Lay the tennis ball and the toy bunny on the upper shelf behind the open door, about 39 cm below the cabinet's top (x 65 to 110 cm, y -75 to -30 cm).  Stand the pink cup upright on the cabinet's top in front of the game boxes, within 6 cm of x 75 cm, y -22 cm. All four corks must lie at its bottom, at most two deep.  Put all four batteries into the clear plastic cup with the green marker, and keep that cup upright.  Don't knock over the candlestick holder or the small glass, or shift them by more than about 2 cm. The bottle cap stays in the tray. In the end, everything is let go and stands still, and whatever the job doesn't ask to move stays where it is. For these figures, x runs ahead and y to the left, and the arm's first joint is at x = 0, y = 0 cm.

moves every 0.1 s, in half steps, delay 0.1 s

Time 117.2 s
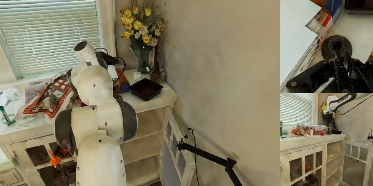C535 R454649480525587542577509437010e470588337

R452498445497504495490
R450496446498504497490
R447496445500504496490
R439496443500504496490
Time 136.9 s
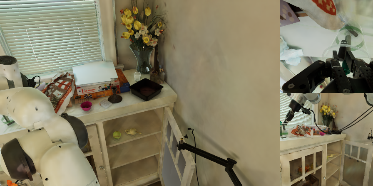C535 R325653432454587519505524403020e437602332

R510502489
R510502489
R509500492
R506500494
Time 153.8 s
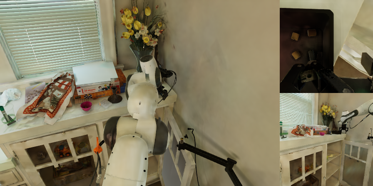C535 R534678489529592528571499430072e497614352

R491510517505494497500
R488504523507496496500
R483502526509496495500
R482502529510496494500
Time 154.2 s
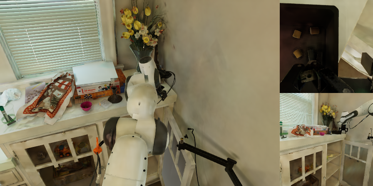C535 R532679490529591529572499430072e496615352

R483504531512498493500
R483504531512498493500
R490504522509498495500
R496504516507498496500
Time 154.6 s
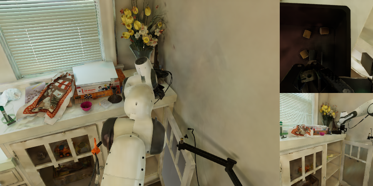C535 R529679493532589532572499431072e494616353

R507484508504498500500
R516466500
R515446498
R512432497
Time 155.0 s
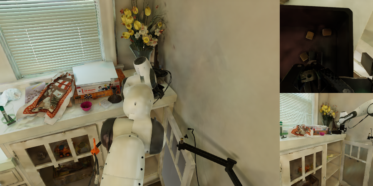C535 R530676494533588533572499431072e494615353

R488418491500498504464
R466412485499496505464
R437424479494496510468
R418436474492494514478
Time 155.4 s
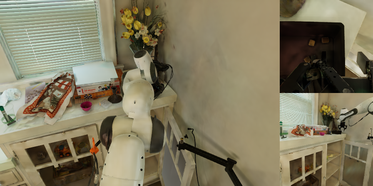C535 R528664493533588535571500430049e493611352

R418454474493496516488
R415460473493496516500
R421466472493496516500
R425470470493498516500
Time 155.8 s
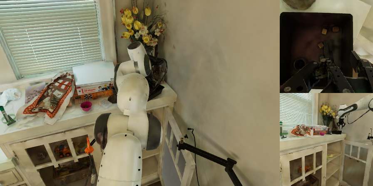C535 R517656491529590533572502431036e490607350

R444480475495498512500
R451482475495498512500
R455486475495500512500
R457488474495500512500
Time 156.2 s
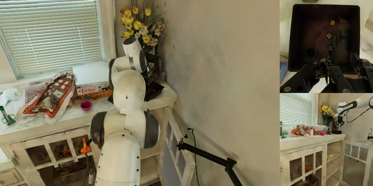C535 R510652490525591532572504431036e488605349

R460488475494500510500
R463490476496498509500
R466492478496498509500
R468494477496498509500
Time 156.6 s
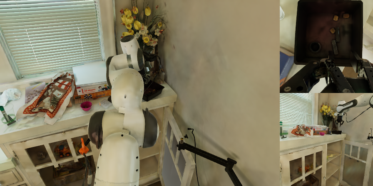C535 R506650489524592532572505431036e487603349

R471494478496498509500
R471494478495498507500
R473496478495500507500
R476498479495500507500
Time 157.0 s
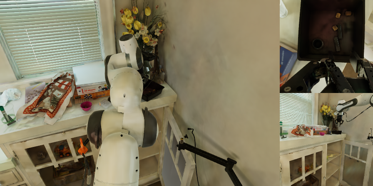C535 R503649488523592532572506431036e487602348

R483500482495498507500
R485502483497498506500
R486502485497498506500
R486502485497498506500
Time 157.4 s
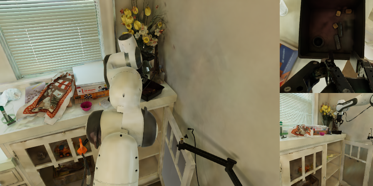C535 R502649488522592531572506431036e486601348

R490500487499498505500
R494500490
R499500494
hold
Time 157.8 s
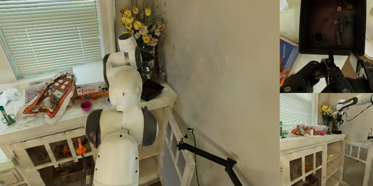C535 R501649486520593530572507431036e486600347

R502502503
R502502508
R501502509
R500500507
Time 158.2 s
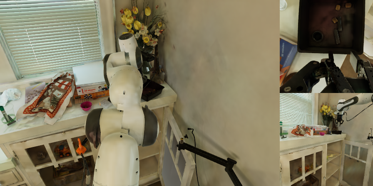C535 R501649485520593530572507431036e487598346

R501498506
R500498504
hold
hold
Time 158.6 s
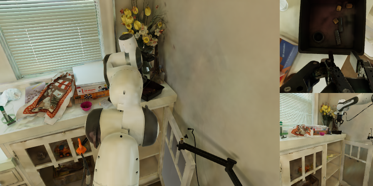C535 R501649486520593531572507431036e487598346

hold
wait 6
R510504508504514507484
R519510512510526513484
R526516517516540519488
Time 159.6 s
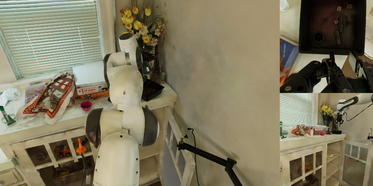C535 R501648486519593531570510429023e487599346

R533520520517546520500
R532524519518548522500
R531524517518550522500
R528524516518550522500
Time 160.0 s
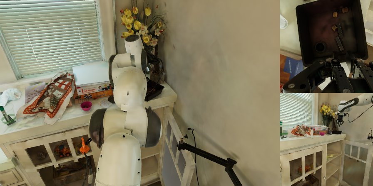C535 R506650490516592536552524418020e489600346

R529524513518550522500
R528524512518550522500
R529524511518550522500
R529524511518550522500
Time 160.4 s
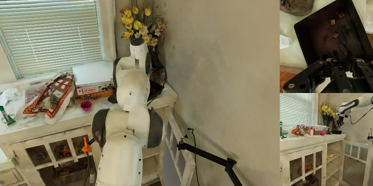C535 R511652493514590541529536411020e491600346

R529524511518550522500
R528524509518550522500
R528524509516550523500
R528524509516550523500
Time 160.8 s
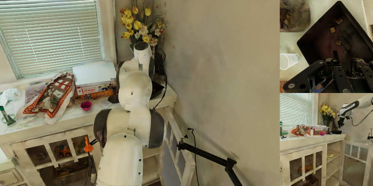C535 R515654495514587546503546411020e492600346

R529522511518550522500
R530524512518550522500
R530524512518550522500
R528524512518550522500
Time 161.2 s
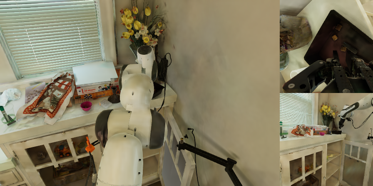C535 R520656498516585551477553418020e493601347

R526524513518550522500
R526526513518550522500
R527528514518550522500
R523540516515542517500
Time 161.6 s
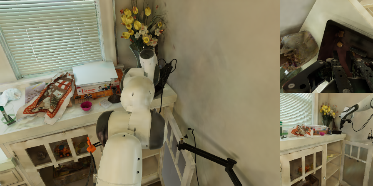C535 R525659500518582554453556432020e493604348

R520548518511532515500
R514550520508524509500
R510538517506516506500
R508530518505512501500
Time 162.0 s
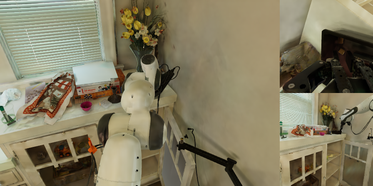C535 R527666502520581555441555440020e493607350

R505524516504508500500
R502522515504506500500
R502522515
R504522514
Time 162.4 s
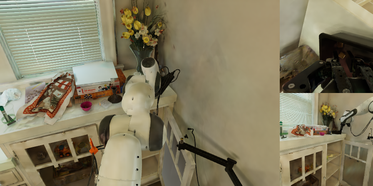C535 R528669503520581556440555442020e494610351

R504522514
R505522513
R504516511
R503512510
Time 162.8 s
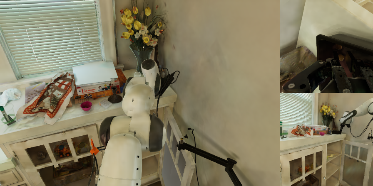C535 R528672504520581556440555442020e494612352

R503506510
R504504507
R504502507
R503504505
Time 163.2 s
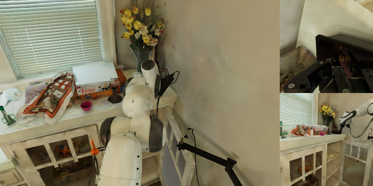C535 R528672504520580556440556442020e494613352

R503504505
R499504503
hold
hold
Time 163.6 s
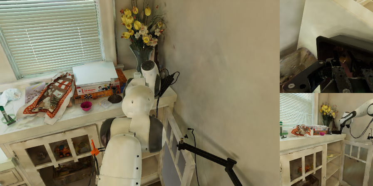C535 R528673505521580556439556443020e494614352

hold
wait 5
R500506504
R502512511
R502512511
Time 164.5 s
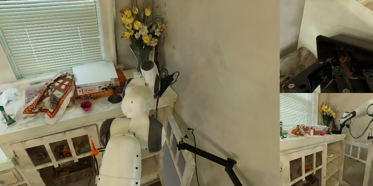C535 R528673505522580556439556444020e493615353

R504516511
R506518510
R508516509
R508516509
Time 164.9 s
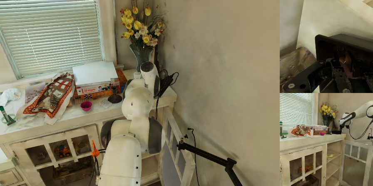C535 R528675507522579557440557444020e494618354

R507512508
R505510504
R505508501
R503508498
